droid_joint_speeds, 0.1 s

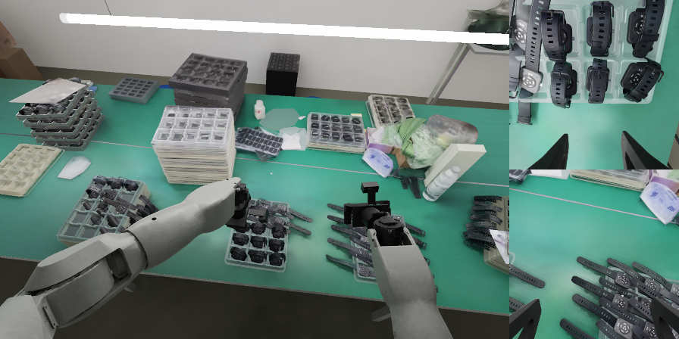R joints 6 -8 -1 98 -1 -41 1, 589 -290 265, 77 -7 -63, 1 -99 12, 89. L joints 42 28 -73 -68 -24 30 64, 580 118 152, 1 0 -100, -99 15 -1, 43. Torso joints -37. Base. Camera 158 59 994, 63 0 -78, 0 -100 0

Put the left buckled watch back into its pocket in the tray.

[0.00, 0.00, 0.00, 0.00, 0.00, 0.00, 0.00, 0.01, -0.01, 0.00, 0.00, 0.00, 0.00, 0.00, 0.00, 0.51, 0.000, 0.000, 0.000, 0.00]
